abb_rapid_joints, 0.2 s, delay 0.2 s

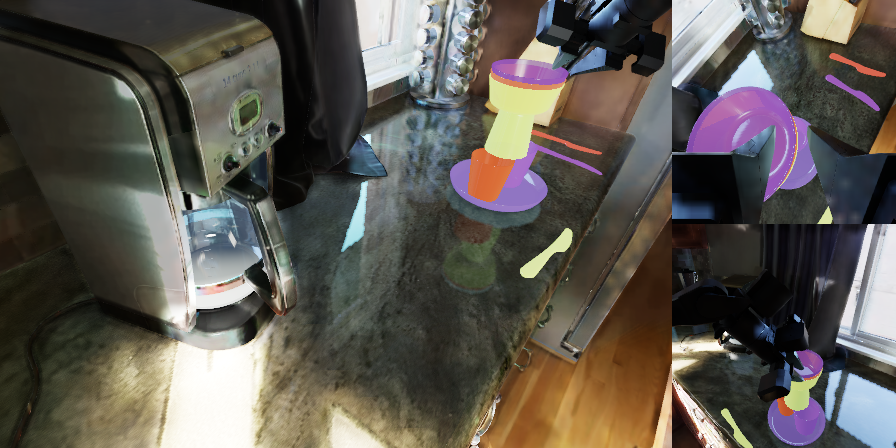R joints -29 93 106 -62 6 28, 353 -218 245, 52 -42 -74, -79 -56 -24, 29. Camera 188 545 427, 52 -60 -60, -75 -66 2
MoveAbsJ [-29.2,92.7,106.3,-61.9,6.3,28.1], vmax, fine, tool0;
g_MoveTo 28.9;

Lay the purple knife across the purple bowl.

MoveAbsJ [-30.3,95.2,115.3,-68.4,5.6,27.3], vmax, fine, tool0;
g_MoveTo 26.3;
